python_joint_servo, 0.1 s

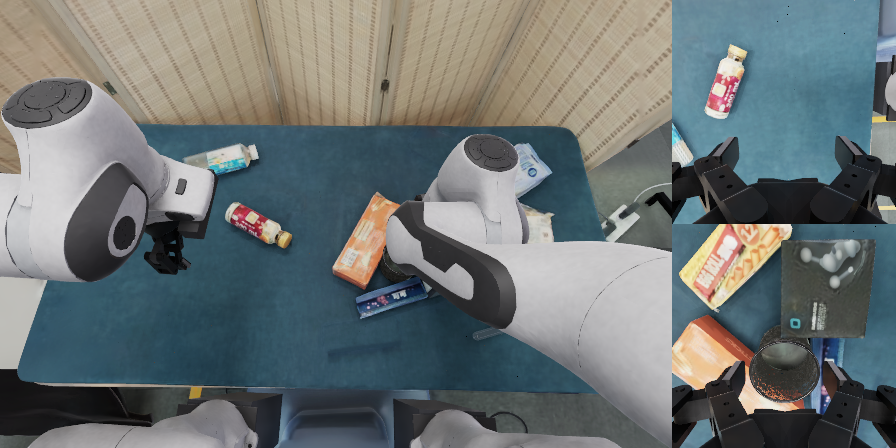R joints 12 -11 -2 -155 6 144 32, 394 -174 146, -1 7 -100, -95 -31 -1, 68. L joints -1 -41 0 -153 1 112 46, 329 246 304, 0 2 -100, -100 4 0, 85. Camera 124 -16 867, 39 3 -92, 4 -100 -2
right.servo_j([0.203, -0.192, -0.034, -2.702, 0.106, 2.506, 0.556])
right.gripper.move(0.068)
left.servo_j([-0.019, -0.718, -0.009, -2.674, 0.018, 1.956, 0.797])
left.gripper.move(0.085)

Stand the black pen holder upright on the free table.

right.servo_j([0.212, -0.115, 0.015, -2.638, 0.047, 2.519, 0.676])
